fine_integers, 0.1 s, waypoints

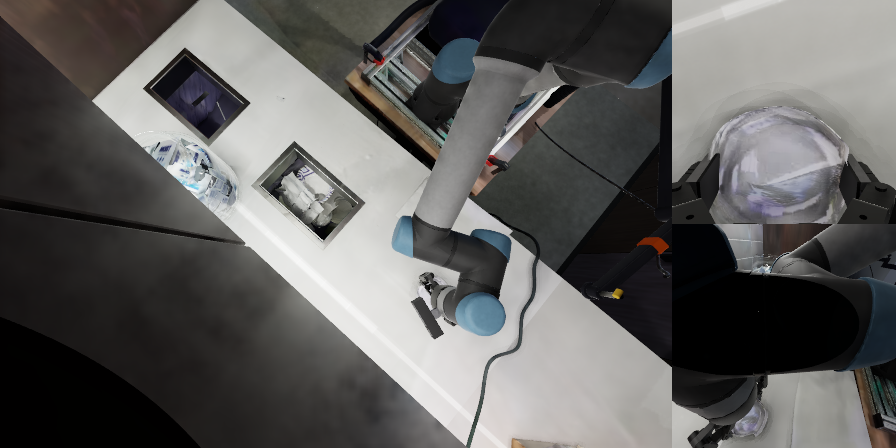R 470 391 27, -1 -1 -100, -25 -97 1, 70. Camera 587 142 856, -8 -9 -99, -71 70 0
46980,39093,2718,31088,-3973,-71,6993

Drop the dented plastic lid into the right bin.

46261,36324,7030,31132,-3999,34,2968
